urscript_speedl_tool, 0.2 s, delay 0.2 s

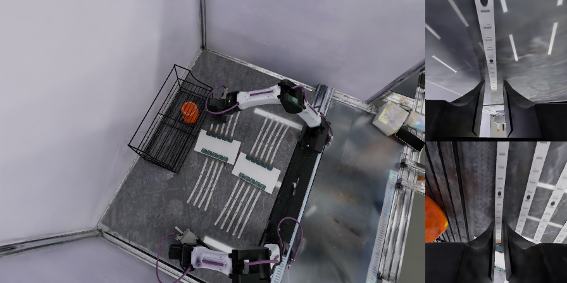R 14 1123 476, -24 93 26, 91 31 -27, 8. L -12 1130 -179, 15 98 -12, 66 -1 75, 25. Camera 1142, 1 95 31, 100 -1 0

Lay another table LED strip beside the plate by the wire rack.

speedl(in_tool([0.001, -0.003, -0.004, 0.02, 0.00, 0.03]), a=5) # right
rq_move(255) # right
speedl(in_tool([0.000, 0.000, 0.000, 0.00, 0.00, 0.00]), a=5) # left
rq_move(175) # left
